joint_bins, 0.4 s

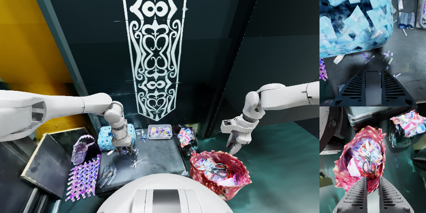R joints 56 -61 -140 -99 31 -32 45, 456 -371 341, 0 0 -100, 99 -13 0, 33. L joints -23 42 106 -72 -142 45 47, 484 226 258, 0 0 -100, 4 -100 0, 46. Base. Camera 44 24 972, 78 0 -62, 0 -100 0

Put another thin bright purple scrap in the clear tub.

128 128 128 128 128 128 128 76 130 124 129 137 132 128 120 101 128 128 128
